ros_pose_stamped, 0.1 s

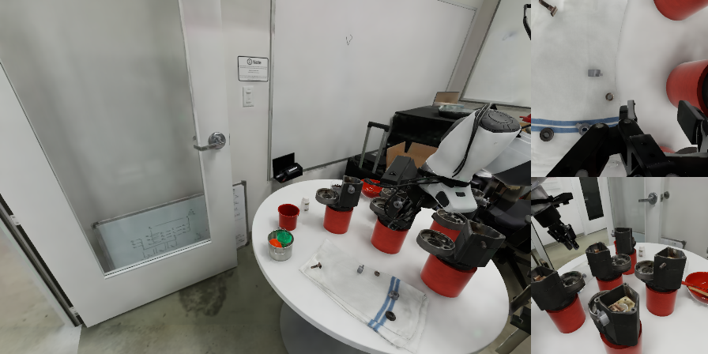R 504 111 210, 33 -10 -94, 21 -96 18, 40. Camera 333 716 607, 71 -53 -46, -59 -81 2
pose: {position: {x: 0.5042, y: 0.1114, z: 0.2099}, orientation: {x: 0.977, y: 0.120, z: 0.158, w: 0.072}}
gripper: {position: 0.0398}

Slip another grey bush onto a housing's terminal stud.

pose: {position: {x: 0.5127, y: 0.1325, z: 0.1601}, orientation: {x: 0.981, y: 0.121, z: 0.137, w: 0.066}}
